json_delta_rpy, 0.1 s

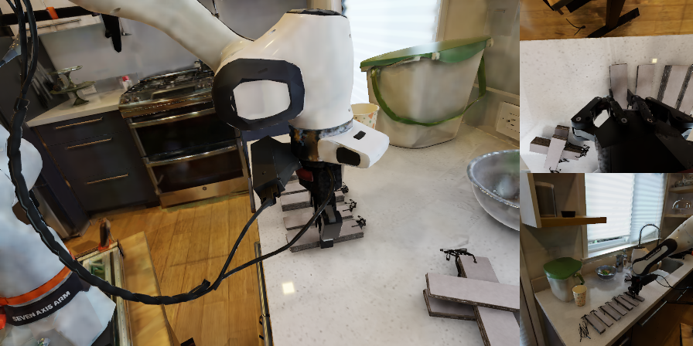R 465 -209 14, -1 2 -100, 43 90 1, 35. Camera 241 -516 369, 33 80 -49, 87 -46 -17

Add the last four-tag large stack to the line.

{"arm": {"rotation": {"roll": -0.1, "pitch": -0.2, "yaw": 0.0}, "grip": 0.00}}
